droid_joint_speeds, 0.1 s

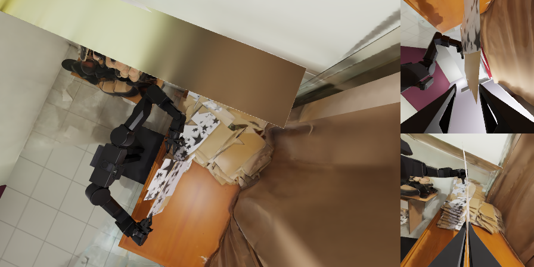R joints -37 34 0 -94 -103 68 69, 380 -202 365, 8 100 4, 94 -9 33, 3. L joints 98 -75 -76 96 -99 65 6, 347 238 459, 15 -98 -14, 90 8 42, 43. Camera 500 344 1629, -3 7 -100, 92 39 0

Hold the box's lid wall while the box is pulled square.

[0.00, 0.00, 0.00, 0.00, 0.00, 0.00, 0.00, 1.00, 0.04, 0.55, -0.03, -0.27, -0.05, 0.11, 0.06, 0.73]
